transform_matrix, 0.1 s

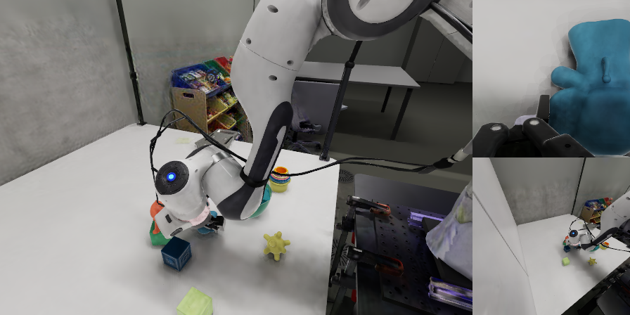R 607 23 14, 11 -47 -88, -98 -20 -1, 73. Camera 318 479 571, 33 -80 -50, -93 -38 0
matrix: 0.167 -0.980 0.108 0.607 -0.861 -0.198 -0.469 0.023 0.481 -0.014 -0.877 0.014; gripper: 0.073

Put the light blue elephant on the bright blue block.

matrix: 0.163 -0.982 0.101 0.607 -0.867 -0.191 -0.460 0.021 0.471 -0.012 -0.882 0.053; gripper: 0.033
